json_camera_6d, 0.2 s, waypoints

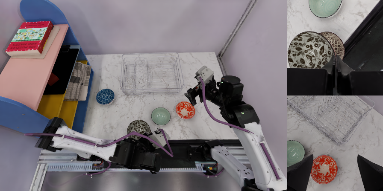R 236 -33 685, -48 -45 75, 77 -63 11, 84. L 17 211 688, 42 -23 87, 62 78 -9, 2. Camera 858, -3 -50 -87
{"right": {"position": [0.236, -0.033, 0.685], "rotation": [-0.421, -0.633, -0.650, 0.769, -0.629, 0.114], "gripper": 0.084}, "left": {"position": [0.017, 0.211, 0.688], "rotation": [0.656, -0.586, -0.476, 0.624, 0.775, -0.095], "gripper": 0.002}}

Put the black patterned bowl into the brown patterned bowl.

{"right": {"position": [0.236, -0.033, 0.685], "rotation": [-0.421, -0.632, -0.651, 0.769, -0.629, 0.114], "gripper": 0.084}, "left": {"position": [0.026, 0.221, 0.716], "rotation": [0.641, -0.595, -0.484, 0.630, 0.769, -0.111], "gripper": 0.000}}
